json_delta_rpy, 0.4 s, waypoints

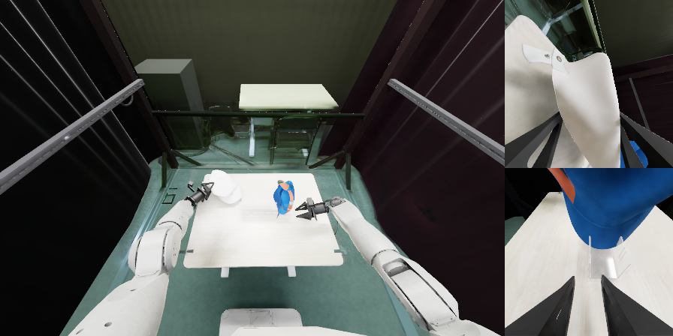R 576 -201 74, 2 88 -47, 100 -2 1, 37. L 754 309 80, 81 -55 -19, -4 -37 93, 71. Base. Camera 158 59 904, 68 -1 -74, -1 -100 0

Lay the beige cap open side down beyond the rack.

{"right": {"position": {"x": -0.3, "y": -0.4, "z": -0.6}, "grip": 0.42}, "left": {"position": {"x": 9.7, "y": 4.4, "z": 14.6}, "rotation": {"roll": -0.4, "pitch": -1.3, "yaw": 0.8}, "grip": 0.65}, "base": {"forward": -0.1, "left": 0.0, "turn_left": 0.0}}
